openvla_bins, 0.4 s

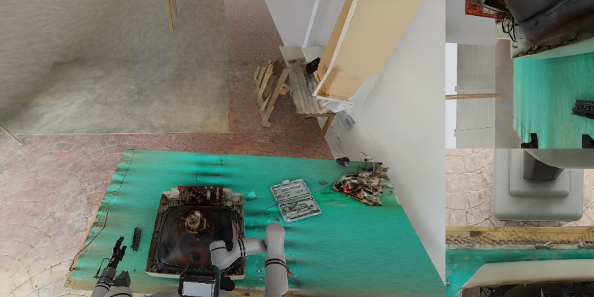R -19 573 1059, -1 62 78, -100 -1 -1, 20. L -503 479 1134, 2 -50 87, -3 87 50, 61. Camera 1310, 2 -65 -76

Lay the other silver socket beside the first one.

127 149 153 128 128 128 89 128 128 128 128 128 128 254
